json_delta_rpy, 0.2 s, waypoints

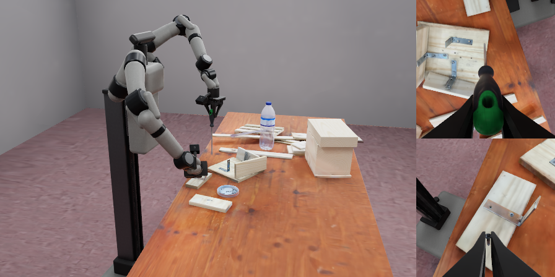R 286 -100 69, -34 72 -61, 90 43 1, 5. L 294 118 283, 0 0 -100, -95 30 0, 24. Camera 923 -1647 847, -33 88 -34, 94 35 0

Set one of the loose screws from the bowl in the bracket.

{"right": {"position": {"x": -9.6, "y": 0.0, "z": -1.8}, "rotation": {"roll": 4.2, "pitch": 2.4, "yaw": -8.9}, "grip": 0.00}, "left": {"position": {"x": 0.1, "y": -0.1, "z": 0.1}, "rotation": {"roll": 0.0, "pitch": -0.1, "yaw": 0.1}, "grip": 0.15}}
